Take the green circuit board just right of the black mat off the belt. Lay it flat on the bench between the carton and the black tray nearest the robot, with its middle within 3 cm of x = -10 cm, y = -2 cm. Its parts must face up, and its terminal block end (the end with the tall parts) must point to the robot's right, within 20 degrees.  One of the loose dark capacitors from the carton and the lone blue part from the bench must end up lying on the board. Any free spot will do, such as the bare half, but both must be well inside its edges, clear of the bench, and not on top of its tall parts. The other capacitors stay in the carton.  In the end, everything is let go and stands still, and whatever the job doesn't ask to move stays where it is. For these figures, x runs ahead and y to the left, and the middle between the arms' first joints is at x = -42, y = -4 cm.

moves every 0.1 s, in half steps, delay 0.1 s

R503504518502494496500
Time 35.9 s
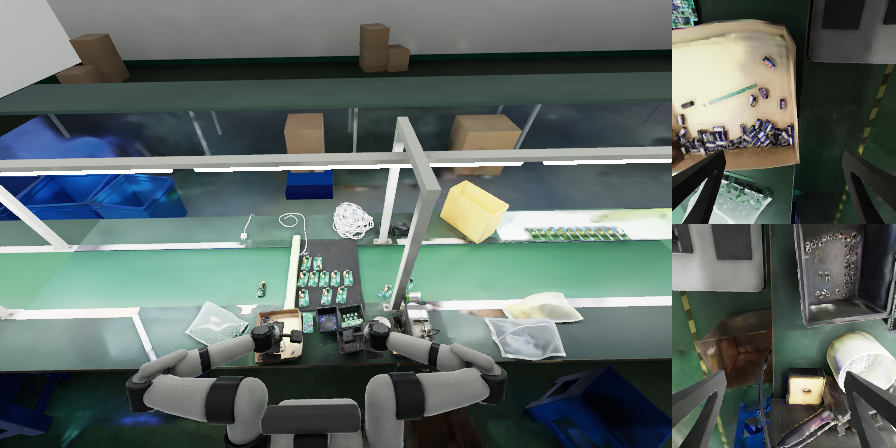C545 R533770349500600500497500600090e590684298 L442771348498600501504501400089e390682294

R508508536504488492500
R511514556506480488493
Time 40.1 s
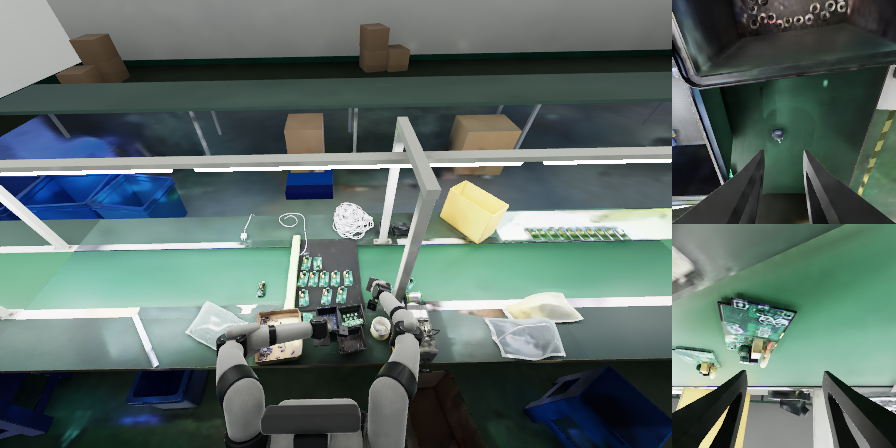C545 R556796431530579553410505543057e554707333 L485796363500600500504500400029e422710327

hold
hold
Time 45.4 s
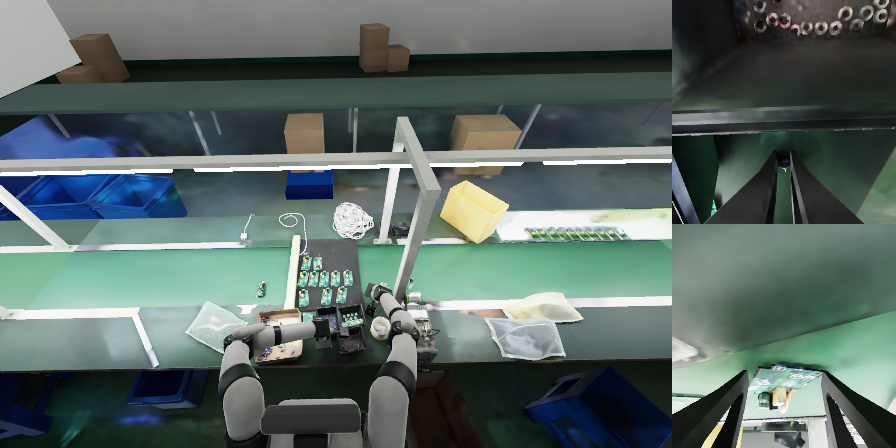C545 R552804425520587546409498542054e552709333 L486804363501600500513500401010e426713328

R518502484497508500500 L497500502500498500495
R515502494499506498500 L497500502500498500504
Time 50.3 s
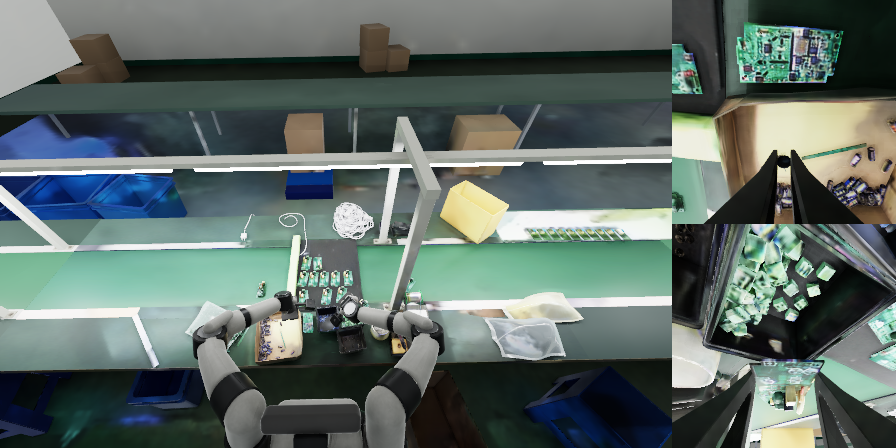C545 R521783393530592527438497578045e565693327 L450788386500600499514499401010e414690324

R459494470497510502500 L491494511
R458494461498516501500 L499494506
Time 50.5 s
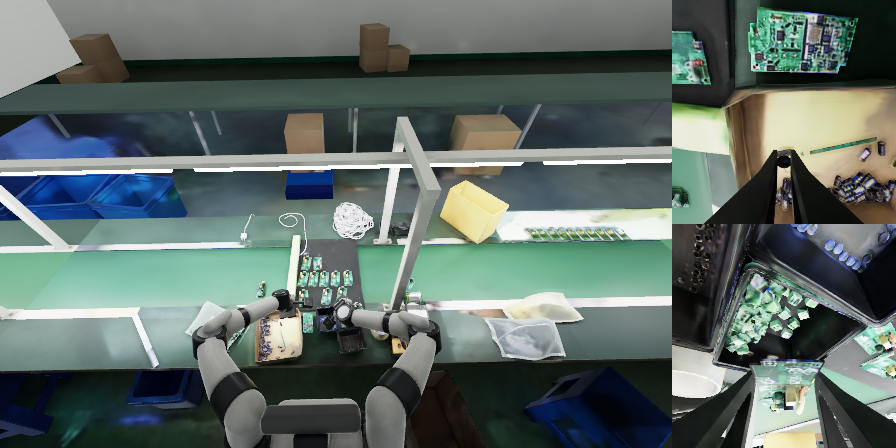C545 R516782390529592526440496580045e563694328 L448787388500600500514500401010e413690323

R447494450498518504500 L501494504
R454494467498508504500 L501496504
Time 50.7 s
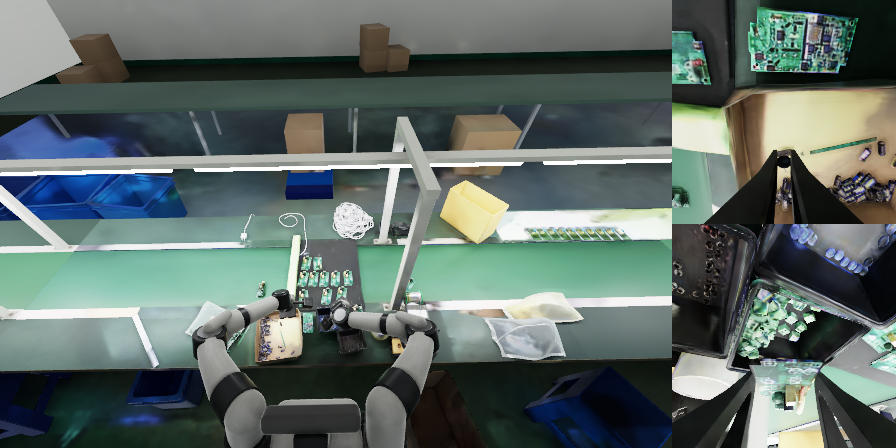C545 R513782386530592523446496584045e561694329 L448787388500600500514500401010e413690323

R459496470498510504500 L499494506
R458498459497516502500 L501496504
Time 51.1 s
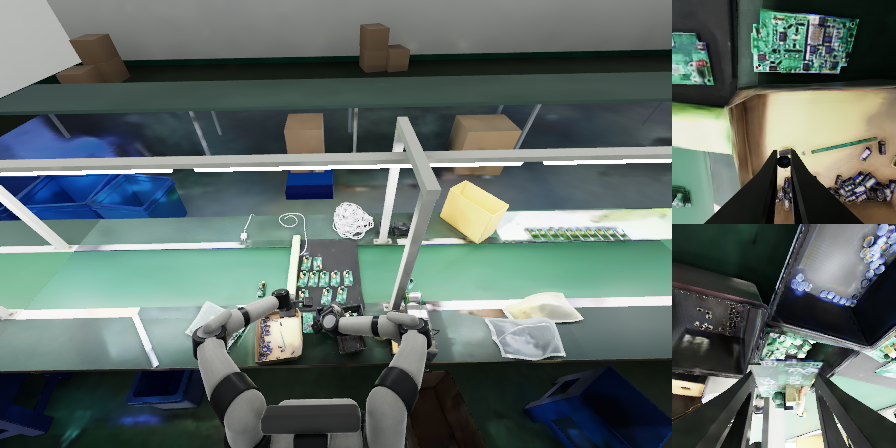C545 R505781379530593519455496589045e557696331 L448787388500600500514500401010e413690323

R457496467498510504500
R458498459497516502500
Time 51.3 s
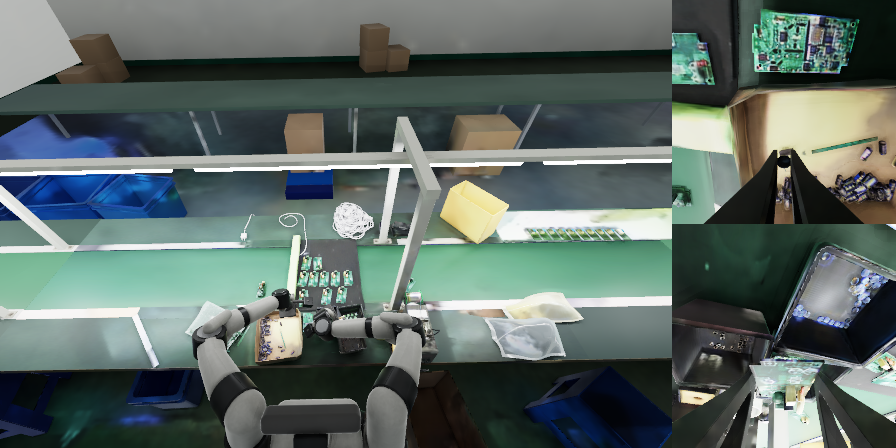C545 R499781375529594518457496590045e553697332 L448787388500600500514500401010e413690324

R443498447495518503500
R458496466497510502500e459494512
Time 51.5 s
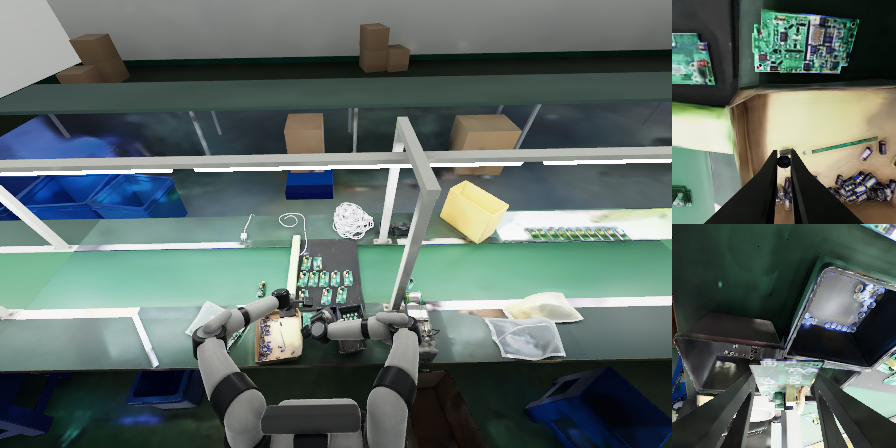C545 R495781371529594515463497593045e550698333 L448787388500600500514500401010e413690324

R462500468500510503500e458494510
R460500467501516502500
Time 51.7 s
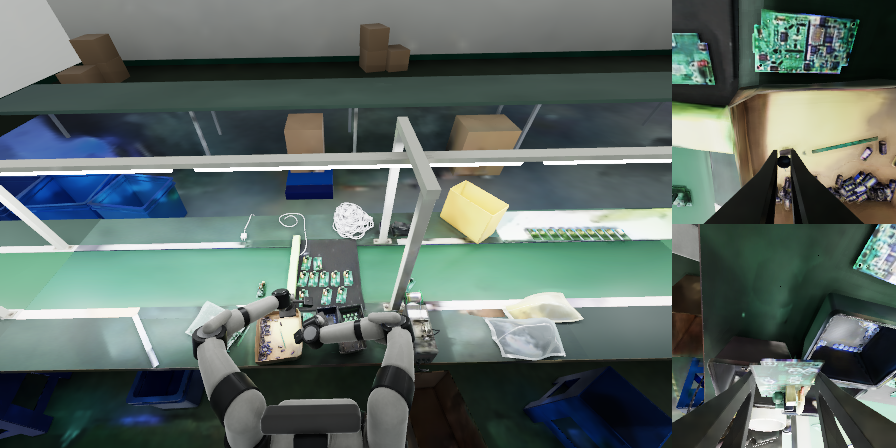C545 R490782365528595510466500594045e546699334 L448787388500600500514500401010e413690324

R455498471500514503500
R456514473498510504500
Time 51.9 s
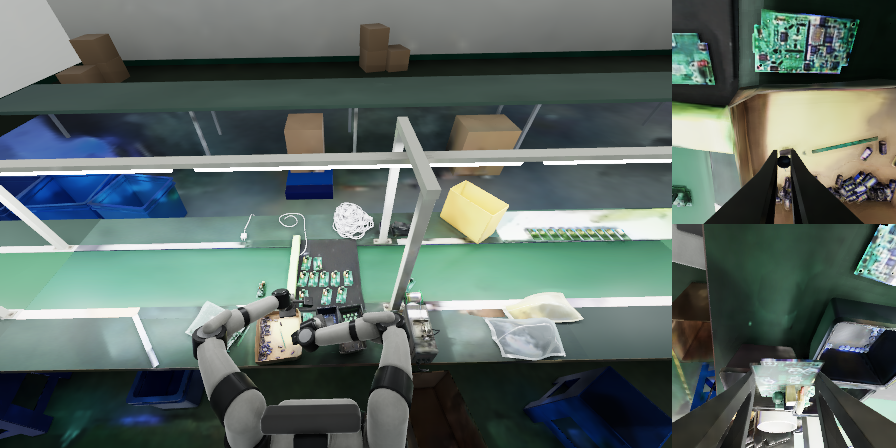C545 R487781363528595510472498596045e542699335 L448787388500600500514500401010e413690324

R473538473498514504500
R482556478498514501500
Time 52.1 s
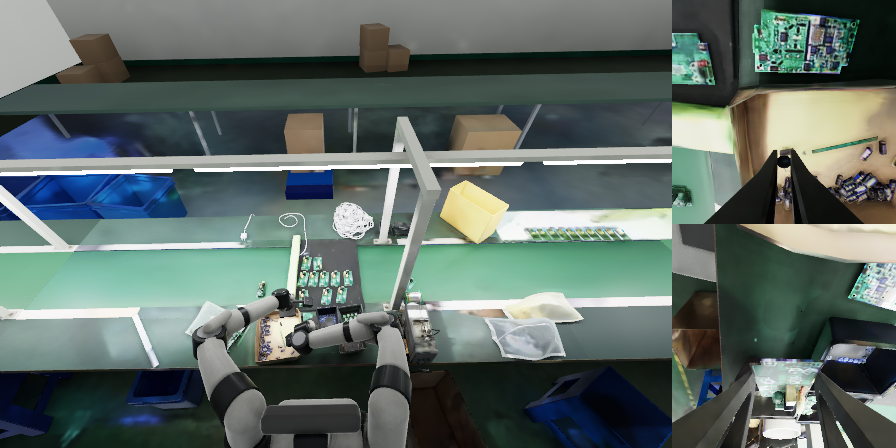C545 R483783360527596508475498597045e538702335 L448787388500600500514500401010e413690324

R487560485498510501500
R487550492500508503500
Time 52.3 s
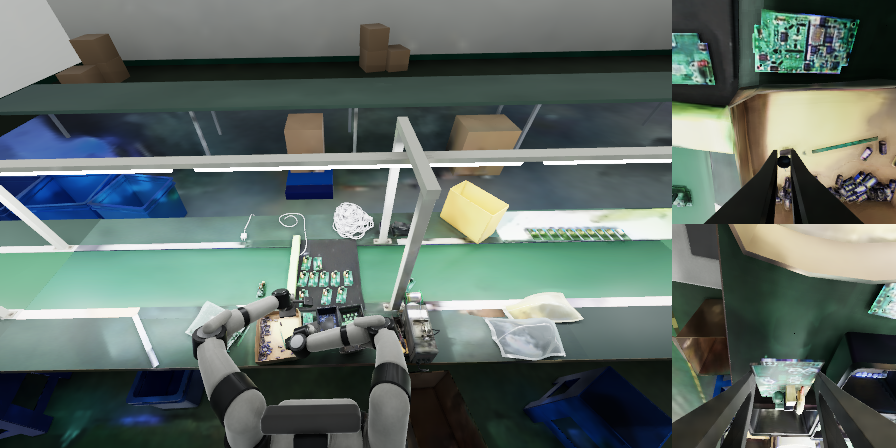C545 R482788358527596506480500598045e536706335 L448787388500600500514500401010e413690324

R492540496501508502500
R493522500
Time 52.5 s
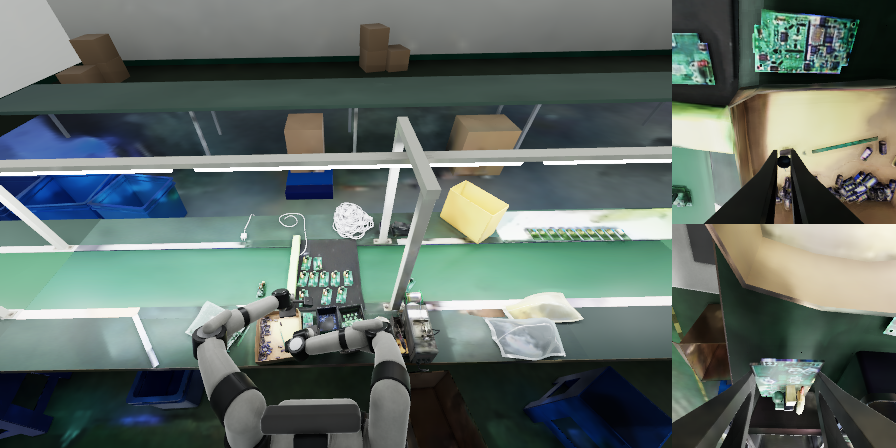C545 R481795357527596504482501598045e535712334 L448787388500600500514500401010e413690324

R491514501
R495514503501504502500
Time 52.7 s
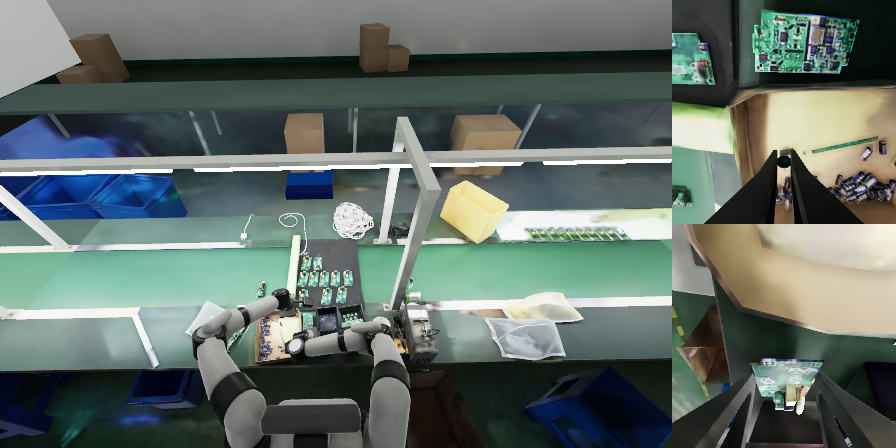C545 R480797356527596503484501599045e534714333 L448787388500600500514500401010e413690324

R497518502
R498514504
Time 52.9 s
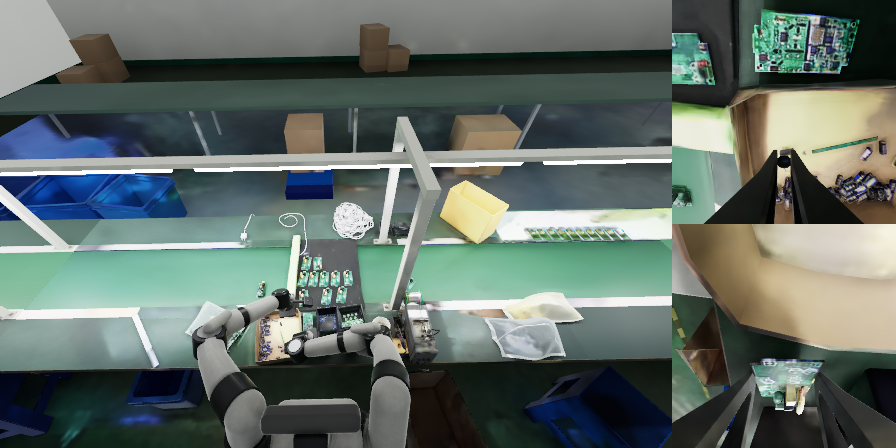C545 R480799356526596503485501599045e533716333 L448787388500600500514500401010e413690324

R495510503
R495508503503502500500
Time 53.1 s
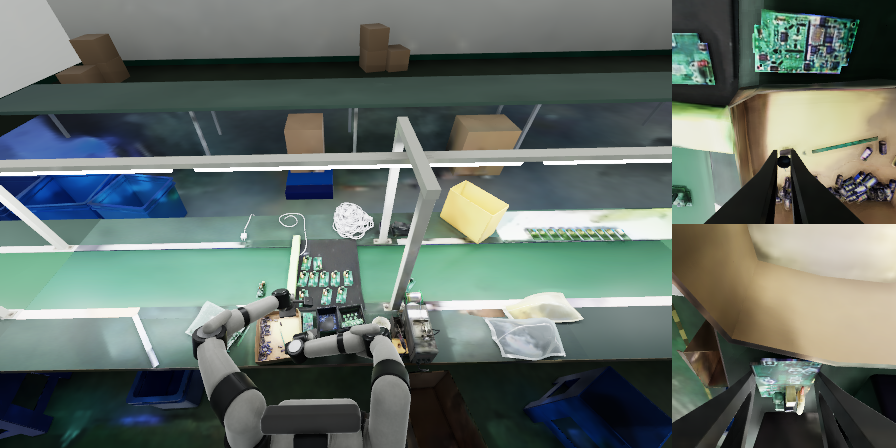C545 R480800356526596502486501599045e533717333 L448787388500600500514500401010e413690324

R495510503
R497510502
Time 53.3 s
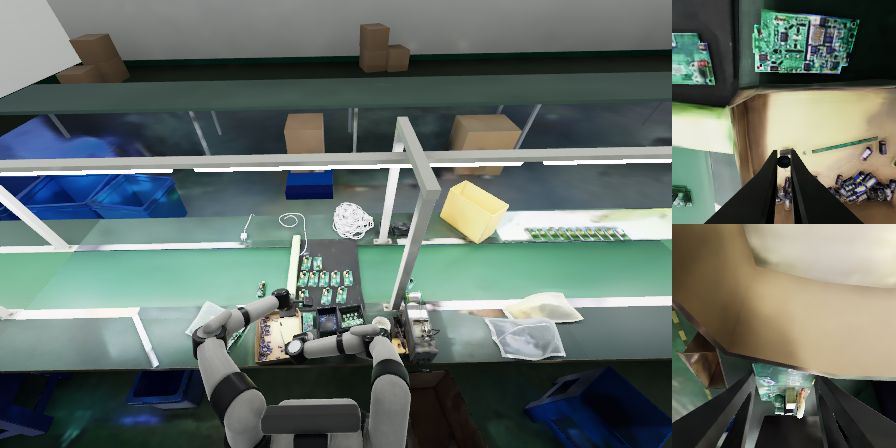C545 R480801356526596503486501599045e533718332 L448787388500600500514500401010e413690324

R497508502501502502500
R497504502e494496502
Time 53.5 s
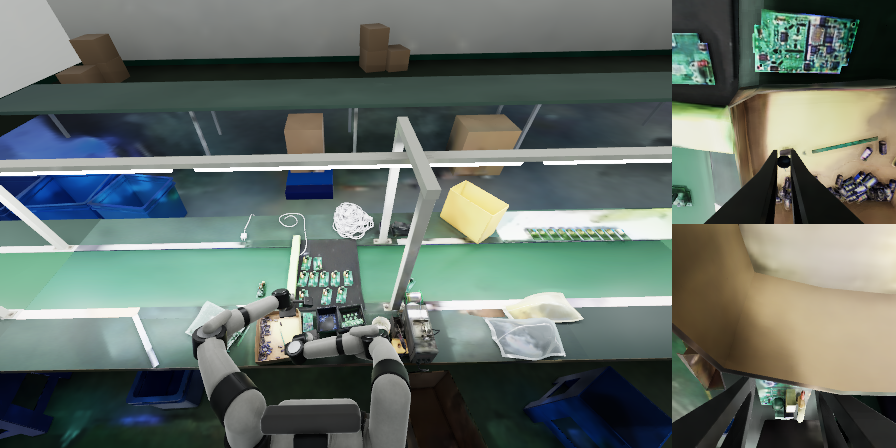C545 R479802355526596503487501599045e532719332 L448787388500600500514500401010e413690324

R498500504e495492503
R501496504
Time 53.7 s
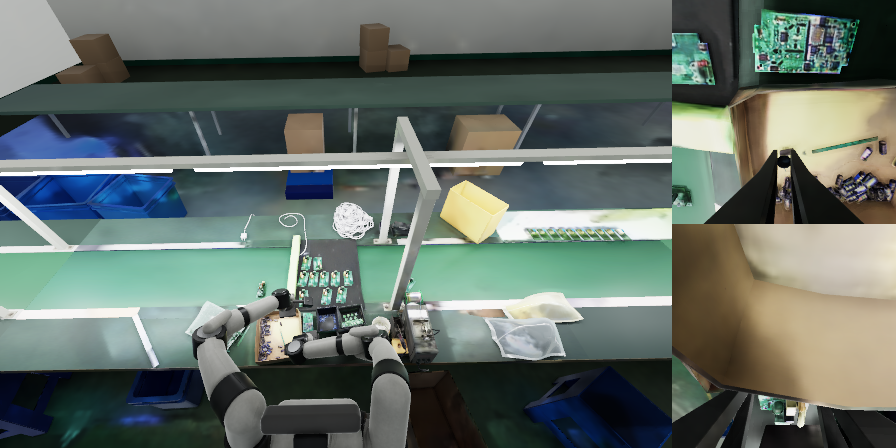C545 R479803355525597502487501599045e532719332 L448787388500600500514500401010e413690324

R500496507
R500496507
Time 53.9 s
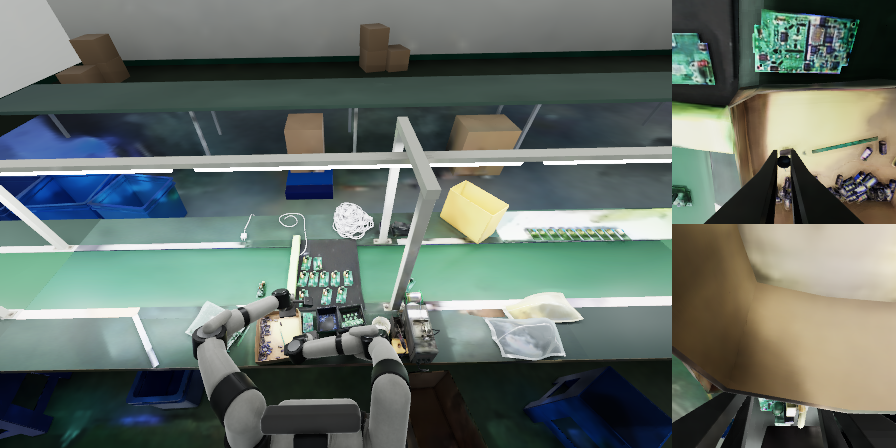C545 R479803355525597502488501599045e532719332 L448787388500600500514500401010e413690324

R502496506
R502496506
R501498504
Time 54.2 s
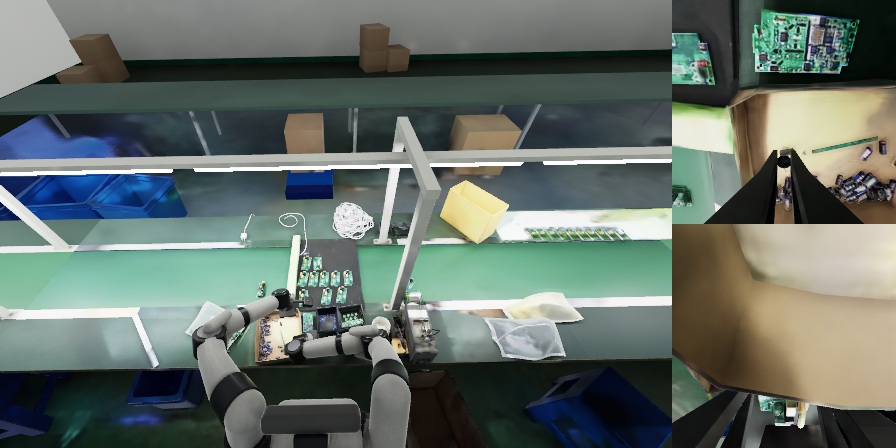C545 R479803355526597503488500599045e532718332 L448787388500600500514500401010e413690324

hold
hold
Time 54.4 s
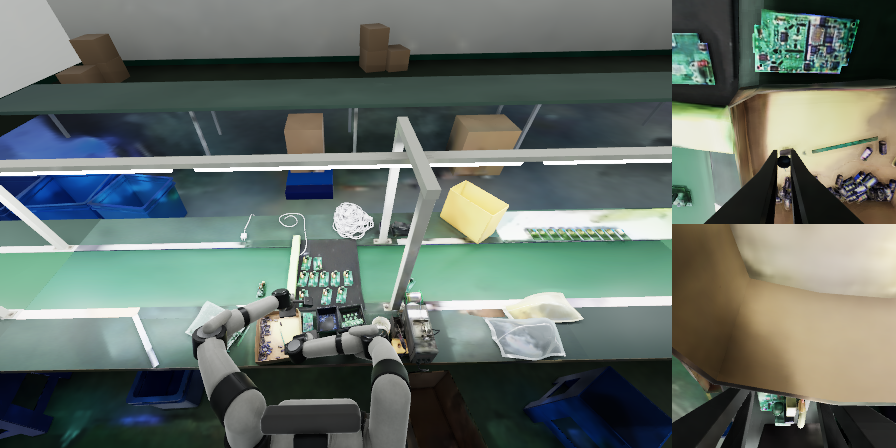C545 R479803356526597503487500599045e532718332 L448787388500600500514500401010e413690324

hold
R500500500500500500516
R500500500500500500516
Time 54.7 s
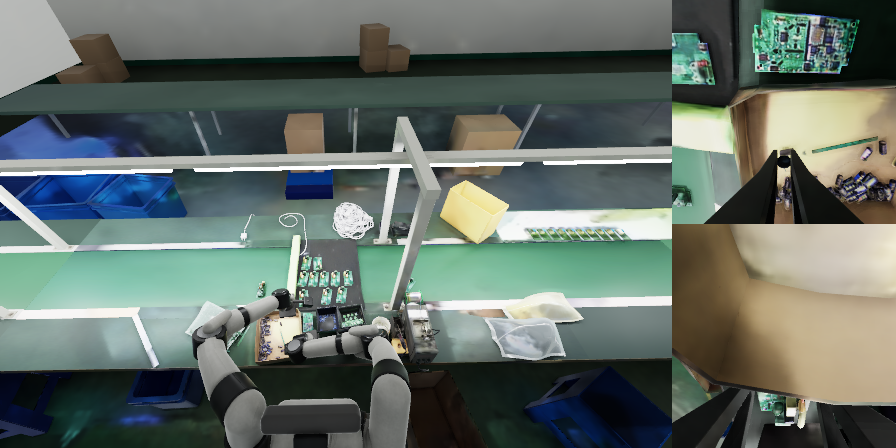C545 R479803356526597503487500599047e532718332 L448787388500600500514500401010e413690324

R500486500500500500511
R500474500
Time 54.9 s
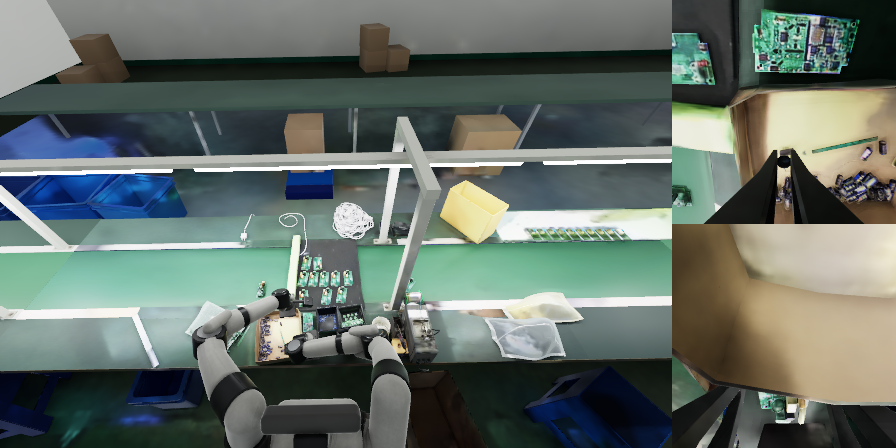C545 R479803356526597503487500599059e532718332 L448787388500600500514500401010e413690324

R511460502
R526458499
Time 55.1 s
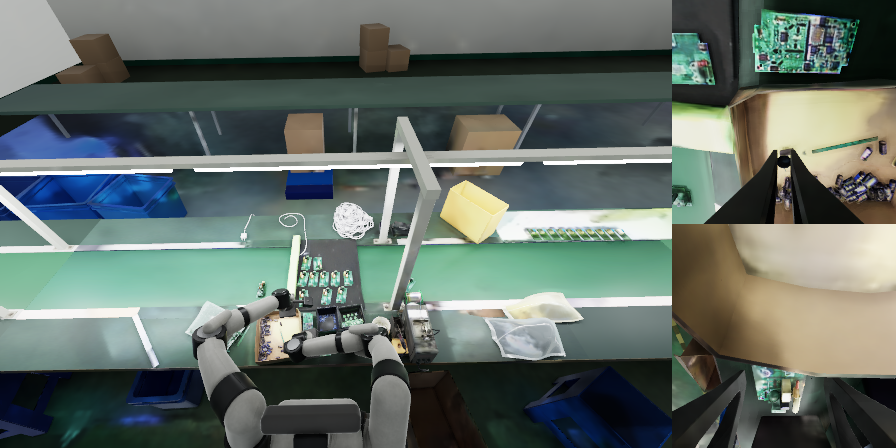C545 R478799357525597504486499599059e532716333 L448787388500600500514500401010e413690324

R553460502500504503500
R566460502
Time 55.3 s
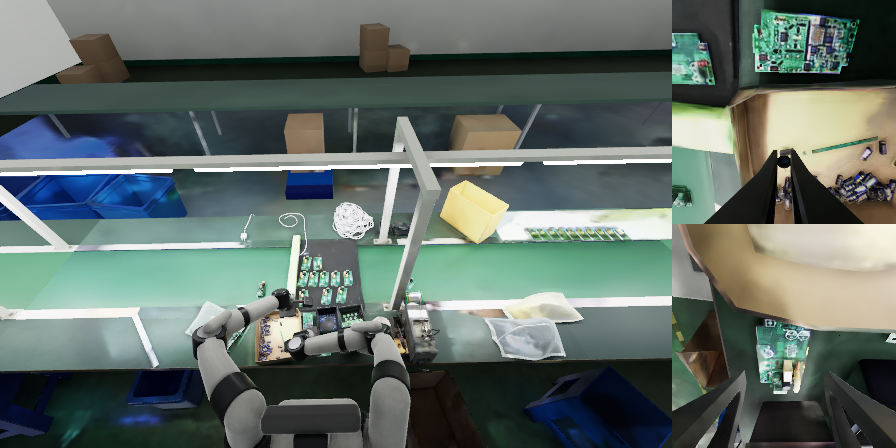C545 R481795356524597504486499599059e536712334 L448787388500600500514500401010e413690324

R565468505500504503500
R566476507498502504500 L502494496
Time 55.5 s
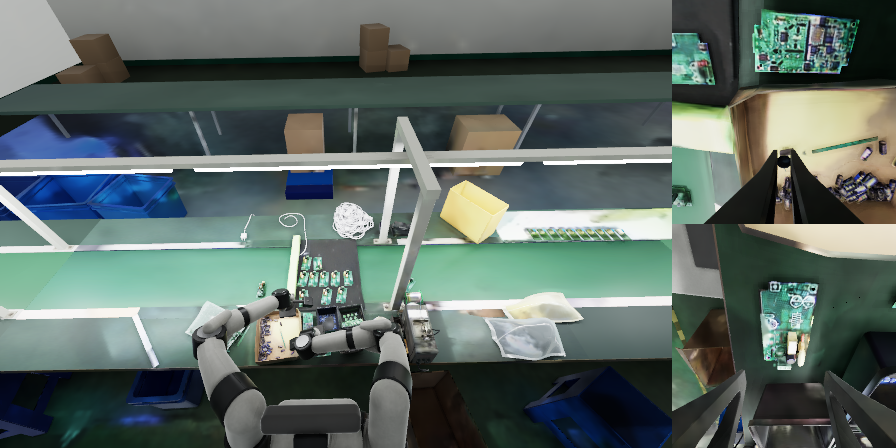C545 R487791357523597504487499599059e543710333 L448787388500600500514500401010e413690323

R568478503497500507500 L505488494
R576482503 L507486490
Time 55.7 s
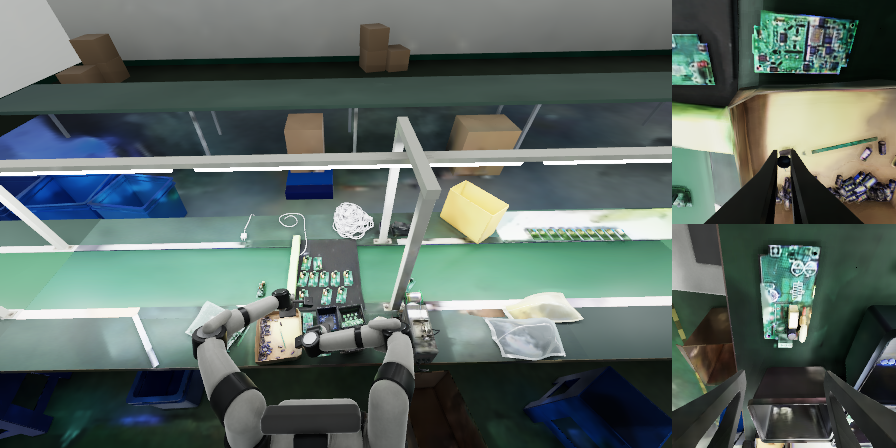C545 R493789357521598503487500599059e549707332 L449786388500600500514500401010e413690323

R575482505501502504500 L516494481
R572480505500502507500 L527504469
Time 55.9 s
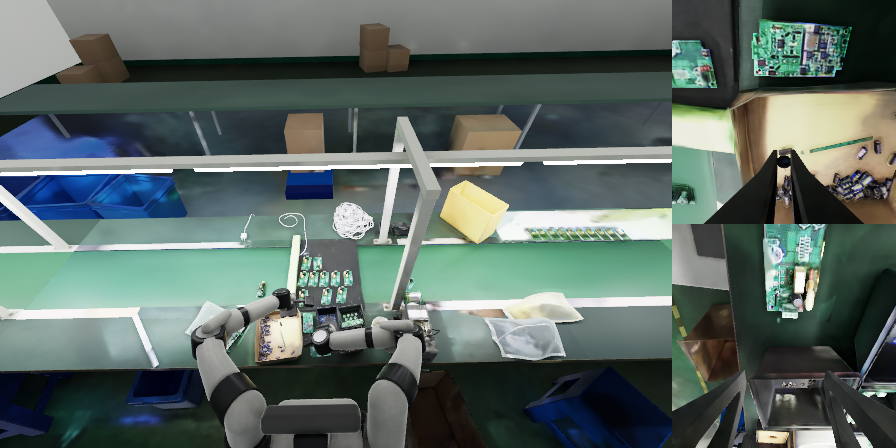C545 R500787357520598502487500599059e557705329 L450785387500600500514500401010e413689323

R572482505499502506500 L532510462
R574486501498502504500e564462462 L539514458
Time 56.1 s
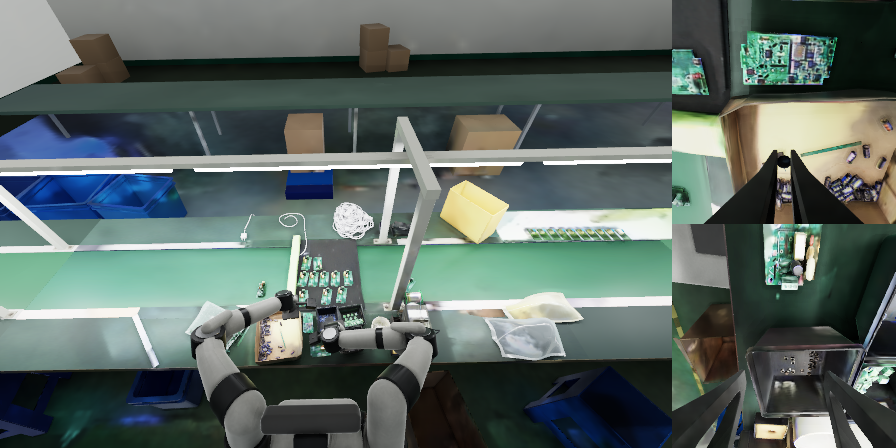C545 R505785358518598503487499599059e563703327 L452785385500600500514500401010e413689323

R570484502497502507500e561460459 L546518450
R572478508500502507500 L551522441
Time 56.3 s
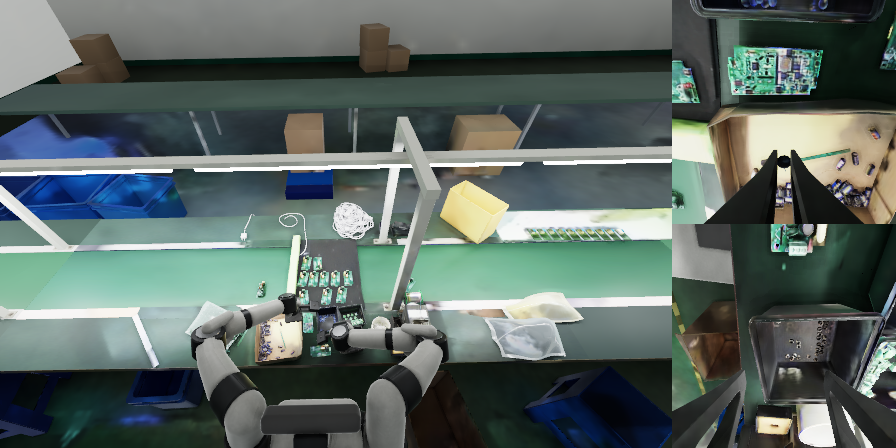C545 R513784357515599501487501599059e571699322 L456785381500600501514501401010e413690323

R546486506 L536514462
R545490497 L536512462
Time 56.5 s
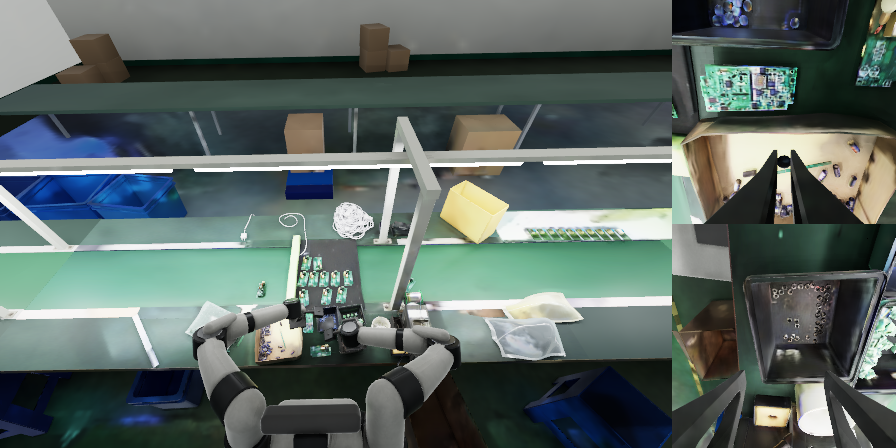C545 R518782359513599502487500599059e575696319 L460787377500600501515501401010e413691323

R546486499499498506500 L542514455
R567480504500502507500 L559520441
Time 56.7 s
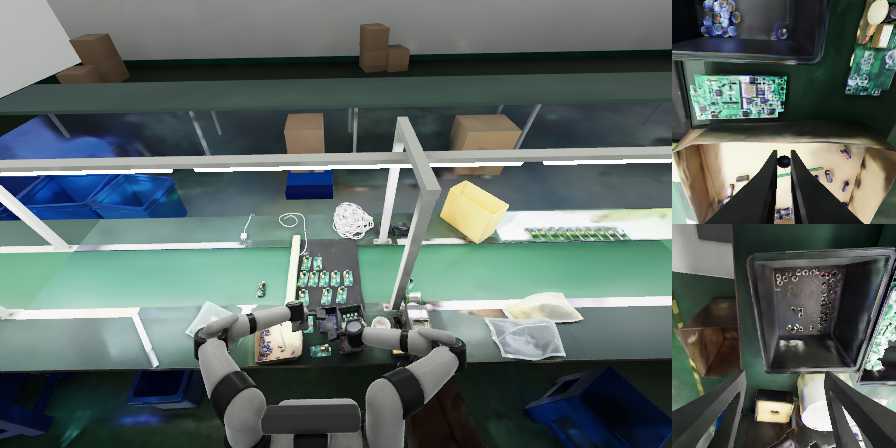C545 R523780358512599501486501599059e579693315 L463788373499600501515501401010e414693324

R549488507 L541514461
R535492497 L533518467
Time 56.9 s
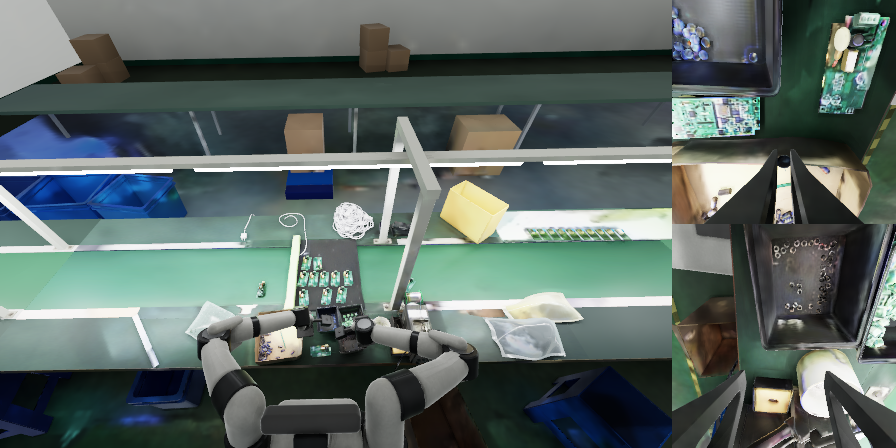C545 R530778360511599502488500599059e583690311 L469790368500600500514500401010e415696324

R525492497498498504500 L532520465
R533492498 L540524459
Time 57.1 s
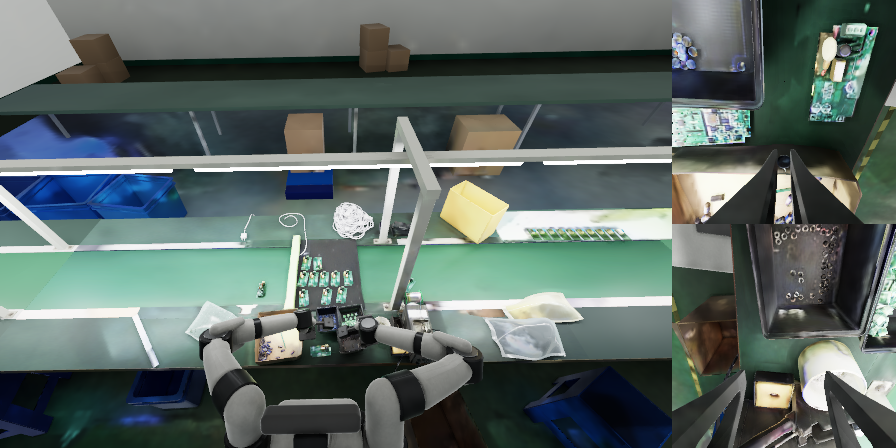C545 R532778359510599501487500599059e584689309 L470791366499600501515501401010e415698325

R523496501 L529514472
R505500497 L516516484
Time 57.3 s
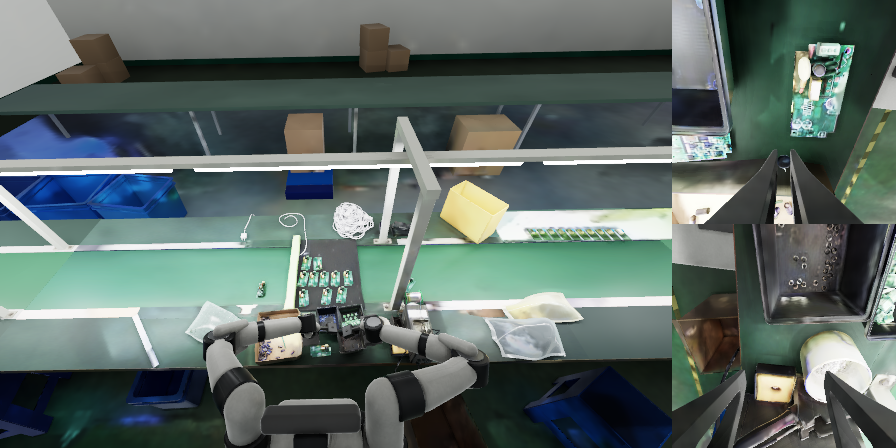C545 R536777360510599501488501599059e586687306 L474793362500600500514500401010e416701325

L512518486
R494500499 L517520486
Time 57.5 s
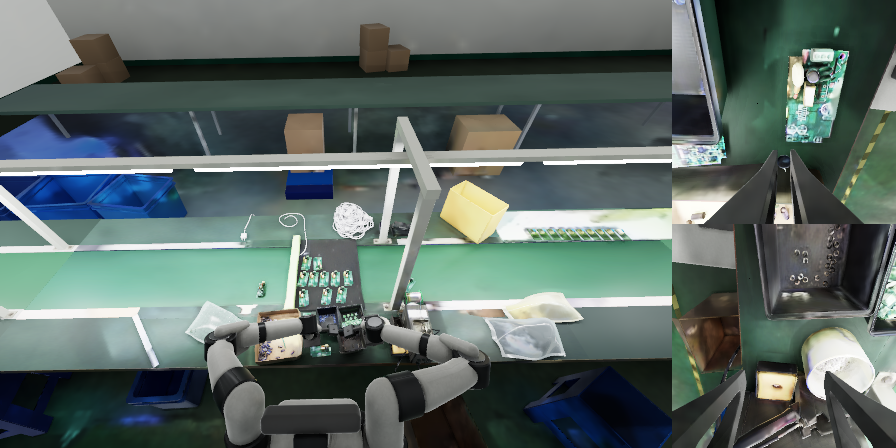C545 R537777359510599501488501599059e586687306 L475794361500600500514500401010e417703325

R494500499 L514518485
R494500499 L510514490
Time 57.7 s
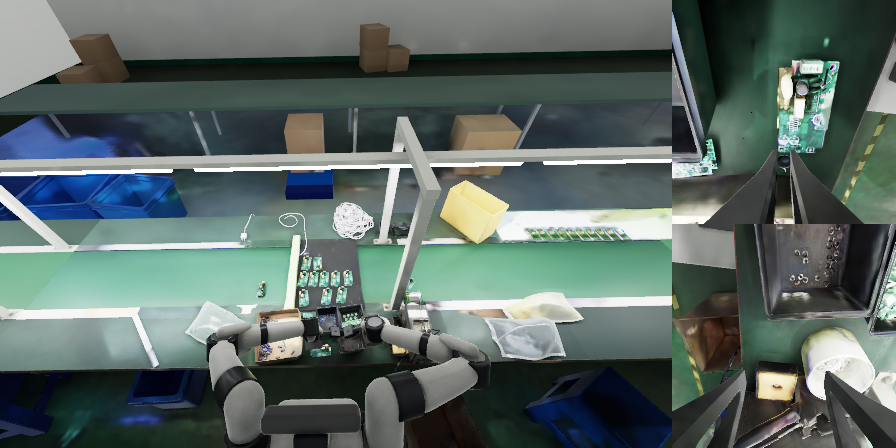C545 R536777359510599501488501599059e586687306 L477796359501600500514500401010e417705325

R496500501 L507514493
L505510494
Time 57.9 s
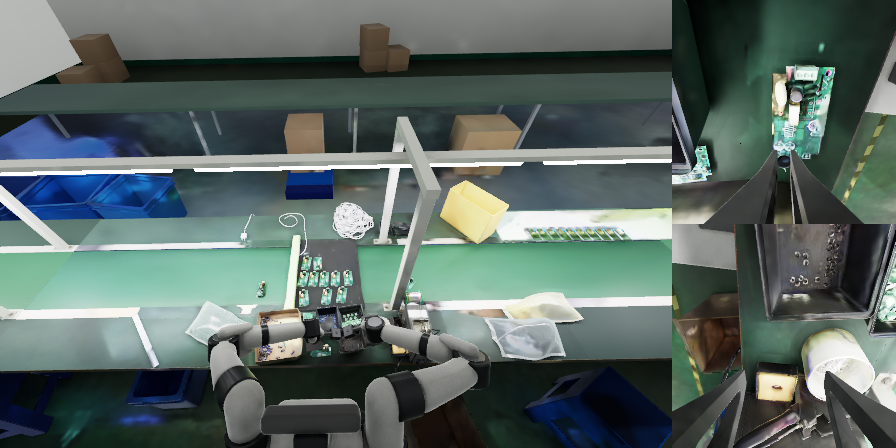C545 R536777359510600501488501599059e586687306 L478797358501600500514500401010e418706325

L502510496
L500510497
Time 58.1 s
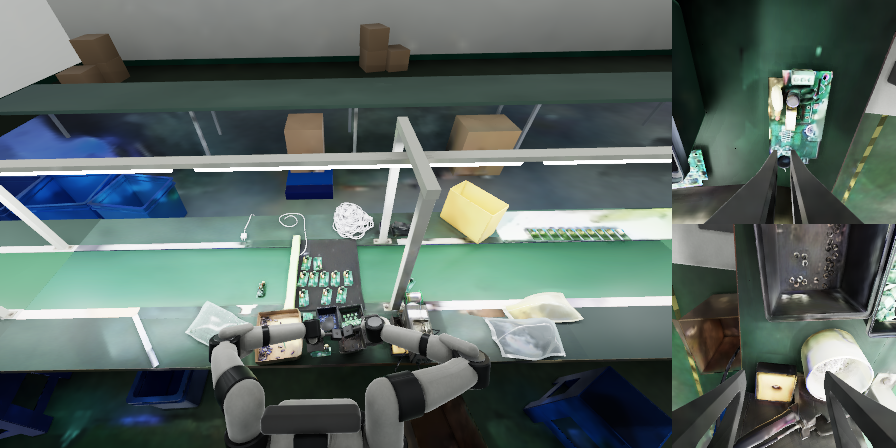C545 R536777359510600501488500599059e586687306 L478798358501600500514500401010e418707325

L502512499
L503512500
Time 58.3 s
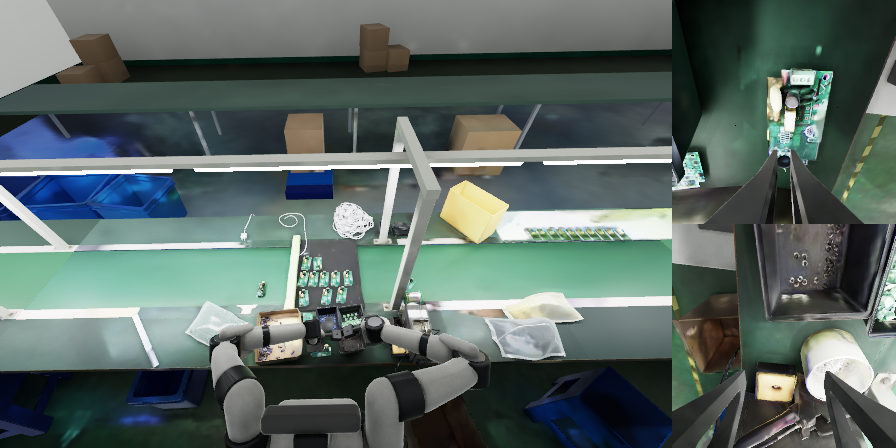C545 R536777359510600501488500599059e586687306 L478799358500600499514499401010e418707325

L501508502
Re497490500 L501504502e505492504
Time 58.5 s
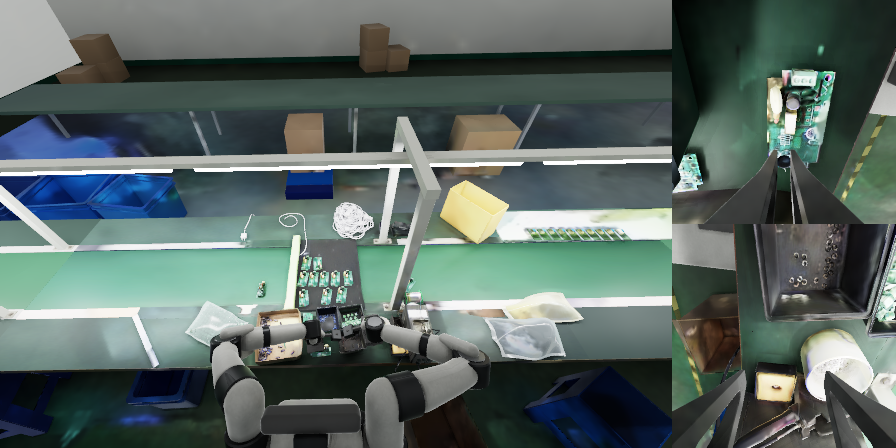C545 R536777360510600501488500599059e586687306 L478800358500600499515499401010e418708325

Re497490500 Le505492504
hold
